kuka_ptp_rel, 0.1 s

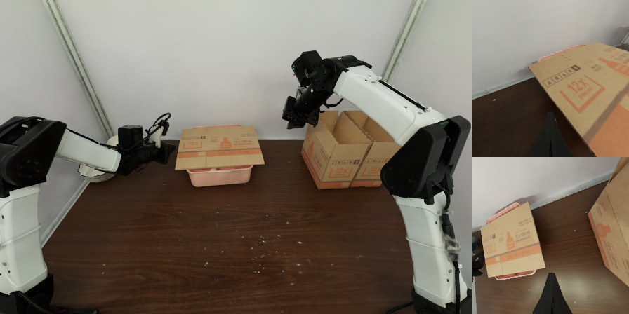R joints 25 128 139 -70 1 38, 487 -173 223, 47 20 -86, -15 -94 -31, 0. L joints -12 119 64 31 16 7, 535 244 90, 81 -44 -38, -48 -88 1, 0. Camera -113 -14 582, 77 2 -64, 2 -100 0

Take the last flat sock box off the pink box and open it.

R: PTP_REL {A1 -0.13, A2 1.24, A3 0.63, A4 0.71, A5 -1.12, A6 -3.82}
